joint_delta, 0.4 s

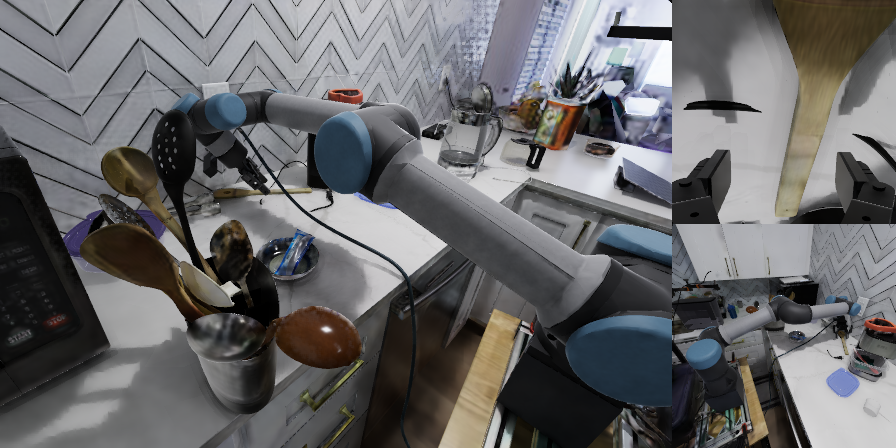R joints -175 -16 19 -74 -123 -48, 821 74 40, -23 -57 -79, 87 -48 9, 57. Camera 76 576 463, 56 -63 -53, -72 -69 6

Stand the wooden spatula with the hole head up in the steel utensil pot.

R494522477495497489460
